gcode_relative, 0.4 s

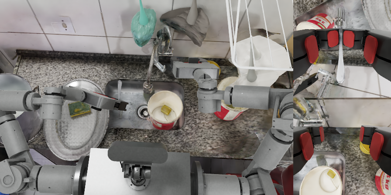R 626 -189 201, 68 5 -73, 4 -100 -4, 106. L 410 135 133, 32 -37 -87, 42 88 -22, 2. Camera -129 -34 1334, 43 2 -90, 6 -100 0

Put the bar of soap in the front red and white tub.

T1 G91 G1 X-0.4 Y12.8 Z19.2 A-5.6 B-3.7 C9.9 S106.0
T2 G91 G1 X0.0 Y0.0 Z0.0 A0.0 B0.0 C0.0 S0.0
